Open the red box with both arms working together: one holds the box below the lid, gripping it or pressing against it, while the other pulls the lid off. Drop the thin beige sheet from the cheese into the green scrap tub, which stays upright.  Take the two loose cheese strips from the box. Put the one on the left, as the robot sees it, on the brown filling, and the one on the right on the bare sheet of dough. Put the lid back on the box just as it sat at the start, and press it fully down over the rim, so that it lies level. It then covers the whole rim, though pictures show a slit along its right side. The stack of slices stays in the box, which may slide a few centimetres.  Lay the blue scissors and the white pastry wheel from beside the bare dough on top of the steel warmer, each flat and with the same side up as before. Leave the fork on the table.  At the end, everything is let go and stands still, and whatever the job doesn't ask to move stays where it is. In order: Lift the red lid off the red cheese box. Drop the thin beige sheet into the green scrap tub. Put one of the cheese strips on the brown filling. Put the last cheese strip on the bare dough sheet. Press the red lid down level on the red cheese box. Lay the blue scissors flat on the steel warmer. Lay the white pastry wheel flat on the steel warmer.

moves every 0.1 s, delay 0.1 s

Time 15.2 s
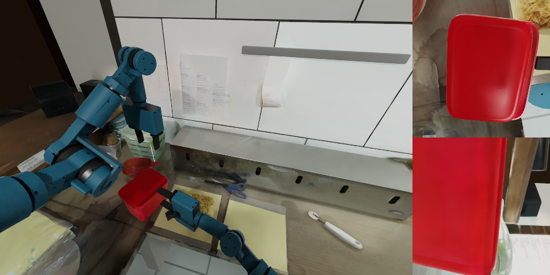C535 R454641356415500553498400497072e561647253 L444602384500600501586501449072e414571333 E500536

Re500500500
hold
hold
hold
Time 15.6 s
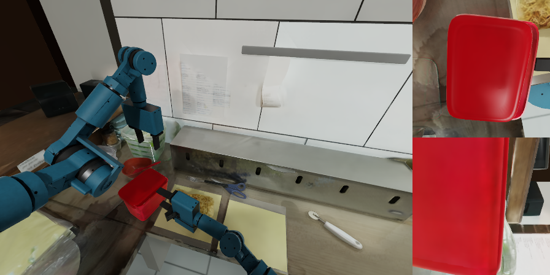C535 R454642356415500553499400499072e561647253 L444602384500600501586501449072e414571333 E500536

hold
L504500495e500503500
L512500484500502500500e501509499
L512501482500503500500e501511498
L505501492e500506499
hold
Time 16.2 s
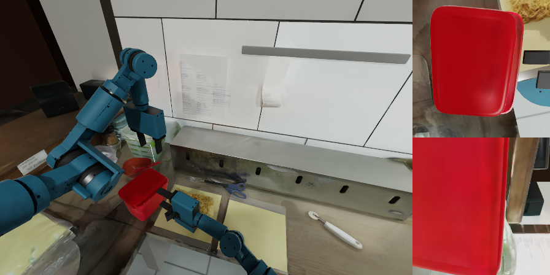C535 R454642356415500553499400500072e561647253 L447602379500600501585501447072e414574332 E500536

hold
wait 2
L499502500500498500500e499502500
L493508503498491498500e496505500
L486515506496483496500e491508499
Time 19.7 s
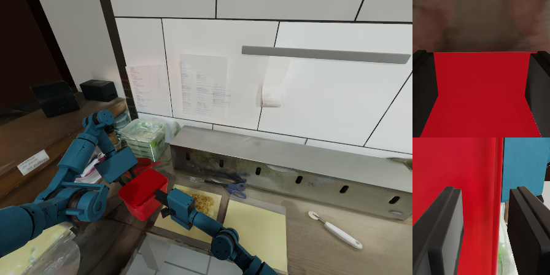C535 R450640358415500553500400500020e563646259 L419655377537590477553500584042e398604322 E500536

R500501499501500499488 L509504494
R500500500500500500493 L509504495
R500499500500500500493 L509503495
R500500500501500500493 L509503494e500508495
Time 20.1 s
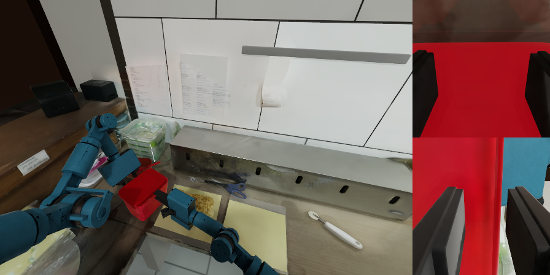C535 R450640358415500553500400500019e564646260 L423656375537590477553500585042e401607321 E500536

Re507500506 L507503496e497506497
L504502498
R499500500 L503500498
R498499501 L502500498
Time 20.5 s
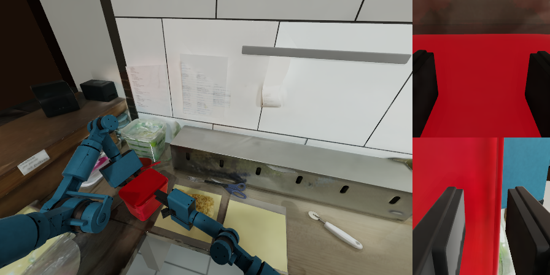C535 R450641358415500553500400500019e565646261 L424657374537591478553499585042e401610319 E500536

R499498501 L502500498
R500497500 L502500499
R500496500 L502501499
R500496499 L502501498
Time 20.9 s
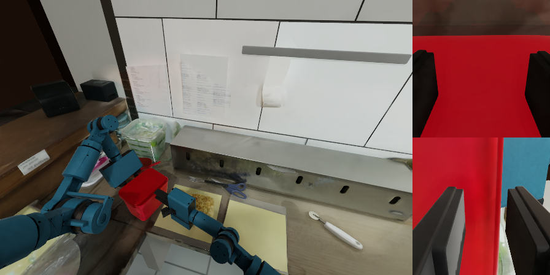C535 R450640358415500553500400500019e565646261 L424657374536591479552499585042e401610319 E500536

R502495498e507501503 L502500498e494501499
R504494498e508502503 Le493501500
R502493498
R501490498
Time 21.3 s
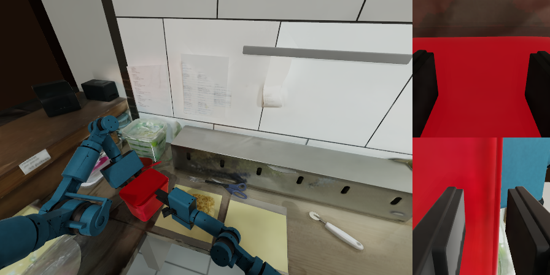C535 R451639357415501553499400500019e566646260 L426657373537590478553499585042e400610319 E500536

R503489497
R505488497
R507491495e509503500 L497496502
R509493494e513504500 L494492504
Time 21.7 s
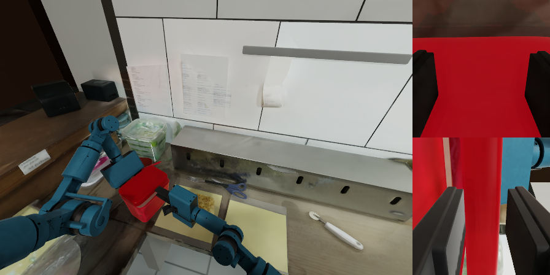C535 R453634356415500553499400499019e566647259 L426657373537590477553500585042e399610319 E500536

R510495493 L493491504
R509492493 L493490505
R505495496 L495494503
R504495496 L496494502501502500500
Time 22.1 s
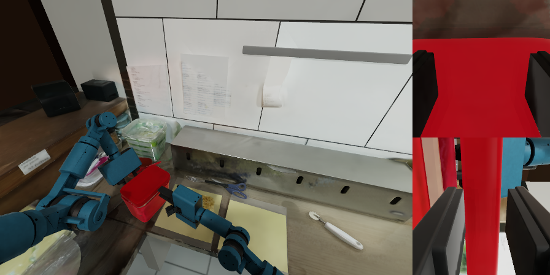C535 R456631354415500553499400499019e569648257 L423654374537590477553500585042e398607321 E500536

R506493495 L496491503501503500500
R508492494e513502503 L497488504503506499495
R508491494e514502504 L497488503505510499495e491495503
R508492494 L498488502506511499495e491496502
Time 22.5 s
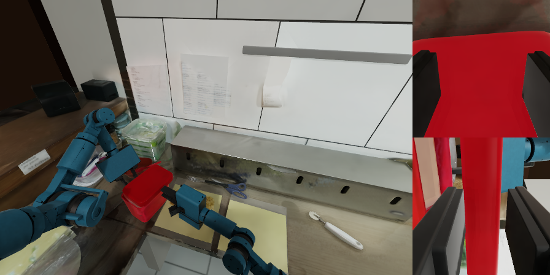C535 R460628352416500554500400500019e572649256 L422650375536590477560497580039e397605322 E500536

R507491494 L498487502506511499500
R507491493 L498487502505511499495
R507491493 L499488501505511499500
R507491494e512501504 L499488501505511499495
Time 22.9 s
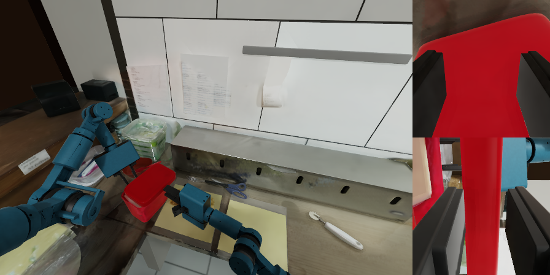C535 R463624349415500553499400499019e574650255 L421644376534592478573489568033e394603323 E500536

R507491494e513501505 L499487502505511499500
R507491493 L499487502505511500495
R507491493 L499487502505511500500
R507491493 L499487502505511499495
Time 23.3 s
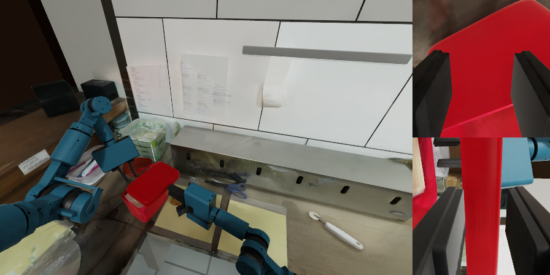C535 R467620347415500553499400499019e578651255 L421639376531593480583483553028e393600325 E500536

R507491493 L499487502505511499500
R504494496e510500506 L499492501503507500495
R500498498e509499508 L499496500
R498500498 L500498500501502500500
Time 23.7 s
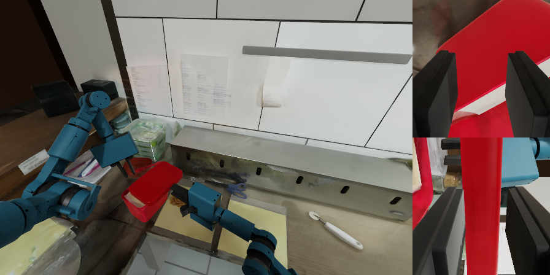C535 R470618346416500554500400499019e581651255 L421635377530594481589480541022e392598326 E500536

R498499498 L500498501
R498499498 L499497501501502500500
R499499499 L499497500
Re506499507 L500498500501502500500
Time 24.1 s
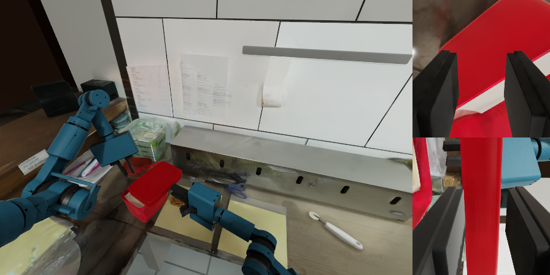C535 R470618345415500553500400499019e581651255 L421634377529594481590479538022e392597326 E500536

Re506499507 L500498500501503500500
L500497500
L500497501501502500500
L500498501
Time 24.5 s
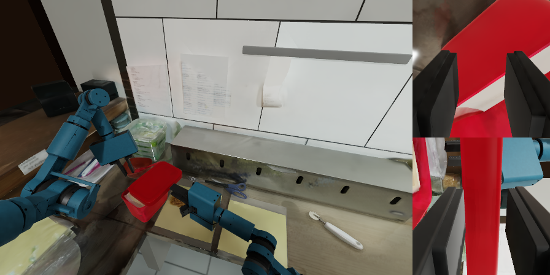C535 R470618345415500553500400499019e583651257 L421633377529594481592479534022e391597326 E500536

hold
hold
hold
hold
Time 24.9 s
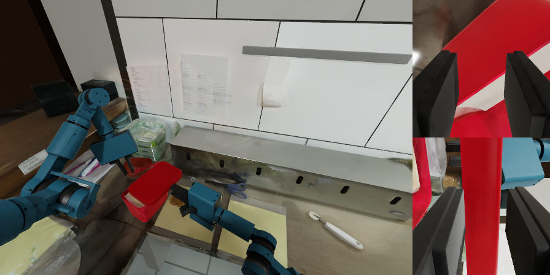C535 R470618345415500553500400499019e583651257 L421632377529594482592479533022e391596326 E500536

hold
R502501500e503500501
R507505500e511501501
R516510501502500499490e522501501
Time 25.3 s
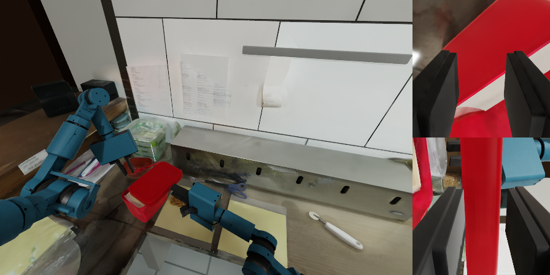C535 R470618345415500553500400499019e585651257 L421632377528594482592479533022e391596326 E500536

R524515501503500499490e533501500
R531519500504500499490e543500499
R538523498504499499490e552497498
R545525496504498499490e559494497
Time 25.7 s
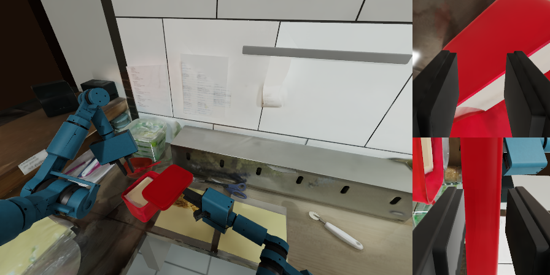C535 R482624345415497553500400494019e600651257 L421632377528594482592479533022e391596326 E500536

R552526492504498499490e565489495
R557526488503498498490e569483492
R560525484503496497490e570476491
R564523481503495498490e571469490
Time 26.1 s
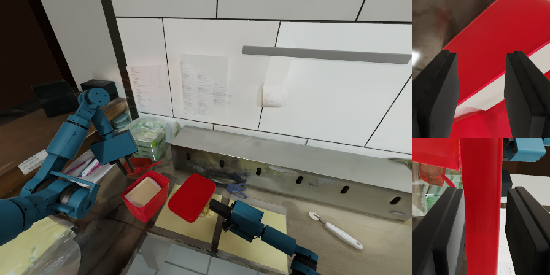C535 R504634340413495549500401488019e628645254 L421632377528594482592479533022e391596326 E500536

R568519478501495498490e569462487
R570514474499495498490e566456484
R570510471499495498490e561451483
R569506470498495498490e555446482
